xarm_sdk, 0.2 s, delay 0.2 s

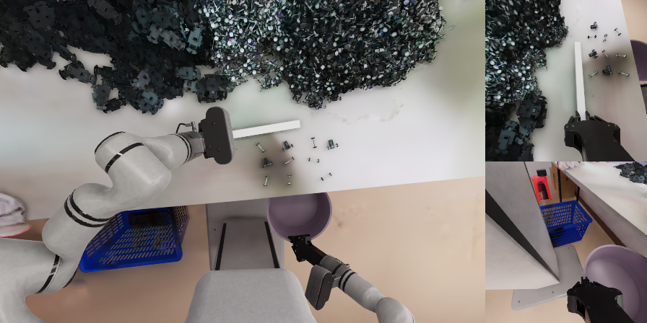R -20 -150 -62, 10 51 -86, 98 -19 0, 2. L 323 78 27, 3 -23 -97, -99 -14 0, 19. Camera 363 7 628, -17 0 -99, -2 -100 1
right.set_servo_cartesian([-20.3, -150.2, -62.3, -179.8, -31.0, 78.9])
right.set_gripper_position(31)
left.set_servo_cartesian([323.4, 77.7, 26.6, 180.0, -13.4, -81.9])
left.set_gripper_position(248)

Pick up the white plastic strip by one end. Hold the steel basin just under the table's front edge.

right.set_servo_cartesian([-7.6, -127.7, -61.7, -179.9, -30.8, 78.7])
right.set_gripper_position(0)
left.set_servo_cartesian([324.4, 78.7, 25.6, 180.0, -13.3, -81.7])
left.set_gripper_position(0)
